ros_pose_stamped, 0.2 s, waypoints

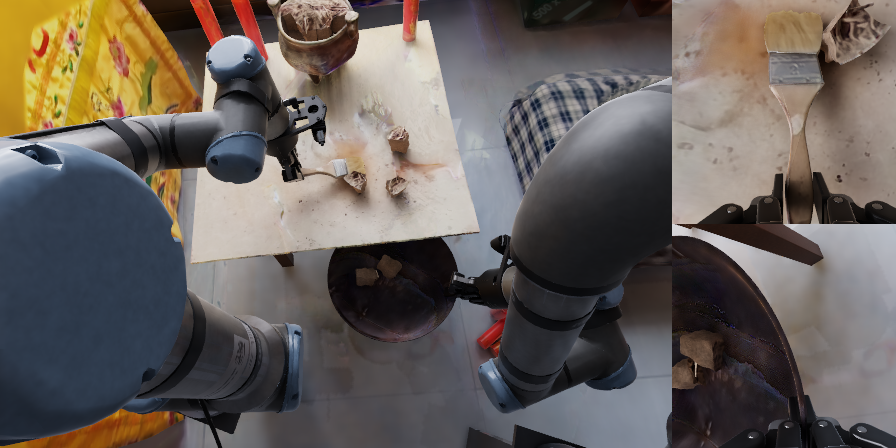R 296 -95 -97, -1 54 -84, -3 -84 -54, 6. L 420 274 53, 4 -8 -100, -87 -49 0, 25. Camera 65 -1 740, 35 21 -91, 30 -95 -10
right_pose: {position: {x: 0.2957, y: -0.0946, z: -0.0970}, orientation: {x: -0.959, y: 0.015, z: 0.008, w: 0.282}}
right_gripper: {position: 0.0056}
left_pose: {position: {x: 0.4205, y: 0.2735, z: 0.0531}, orientation: {x: 0.862, y: -0.504, z: 0.037, w: 0.023}}
left_gripper: {position: 0.0253}

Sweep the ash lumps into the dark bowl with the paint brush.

right_pose: {position: {x: 0.2957, y: -0.0947, z: -0.0972}, orientation: {x: -0.959, y: 0.015, z: 0.008, w: 0.282}}
right_gripper: {position: 0.0002}
left_pose: {position: {x: 0.3604, y: 0.2358, z: 0.0476}, orientation: {x: 0.862, y: -0.505, z: 0.037, w: 0.023}}
left_gripper: {position: 0.0001}
